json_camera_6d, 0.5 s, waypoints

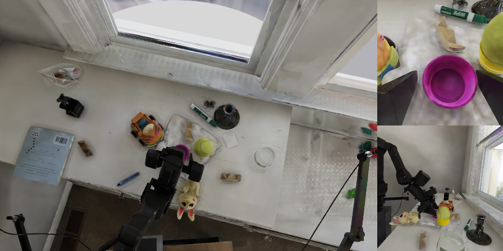R -30 94 1051, 22 -51 83, 96 28 -8, 70. Camera 1072, -1 -29 -96
{"arm": {"position": [-0.030, 0.094, 1.051], "rotation": [0.191, -0.814, -0.549, 0.956, 0.282, -0.084], "gripper": 0.070}}

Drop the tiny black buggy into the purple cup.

{"arm": {"position": [-0.012, 0.037, 0.977], "rotation": [0.277, -0.783, -0.557, 0.903, 0.411, -0.128], "gripper": 0.070}}
